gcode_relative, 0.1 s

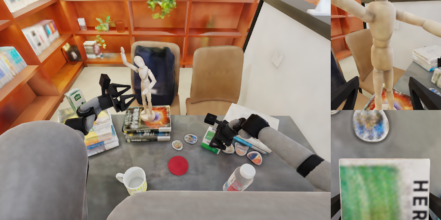R 486 -164 46, 21 36 -91, 87 -49 1, 74. L 586 200 239, 55 -84 0, -84 -55 0, 65. Base. Camera 65 60 674, 69 0 -72, 1 -100 1

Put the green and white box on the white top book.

T1 G91 G1 X3.4 Y1.6 Z10.4 A-0.2 B-0.3 C-0.1 S69.6
T2 G91 G1 X0.0 Y0.0 Z0.0 A0.0 B0.0 C0.0 S65.8
